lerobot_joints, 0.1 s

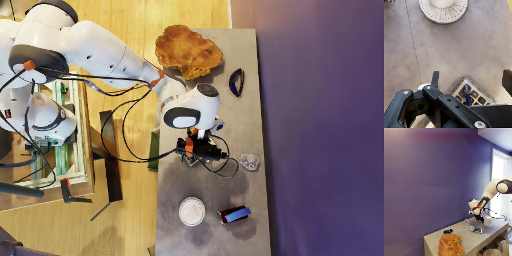R joints 5 27 -25 -116 -26 135 -66, 522 -273 110, -20 -44 -88, -93 37 2, 79. Camera 475 -472 1192, 6 29 -95, 98 -18 0
{"j1.pos": 5.2, "j2.pos": 26.6, "j3.pos": -25.2, "j4.pos": -116.2, "j5.pos": -25.6, "j6.pos": 134.8, "j7.pos": -66.1, "grip.pos": 90}

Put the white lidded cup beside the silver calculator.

{"j1.pos": 12.3, "j2.pos": 39.4, "j3.pos": -32.6, "j4.pos": -105.2, "j5.pos": -37.9, "j6.pos": 123.0, "j7.pos": -52.8, "grip.pos": 100}
